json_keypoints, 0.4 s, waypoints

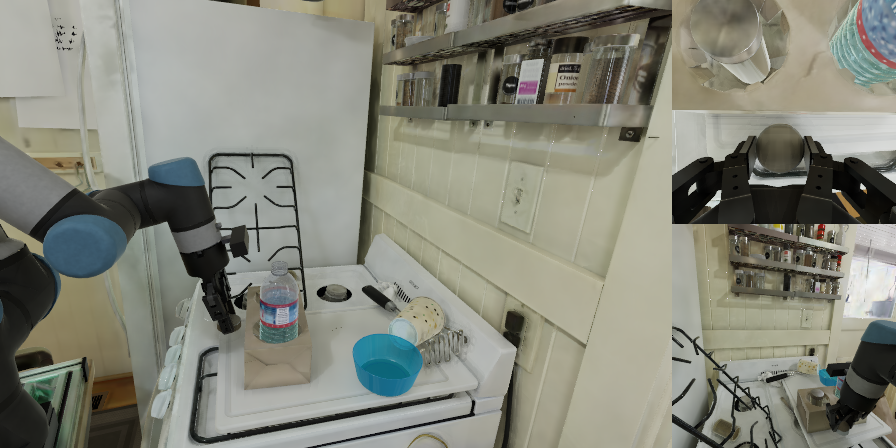R 352 65 125, 24 -7 -97, -27 -96 1, 41. Camera 239 -552 513, 46 84 -31, 88 -46 5
{"arm": {"points": [323.4, 73.7, 241.5, 360.1, 94.8, 125.0, 343.6, 35.7, 125.4]}}

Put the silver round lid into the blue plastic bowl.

{"arm": {"points": [299.8, 73.0, 396.1, 331.3, 74.7, 279.8, 325.6, 54.3, 279.9]}}
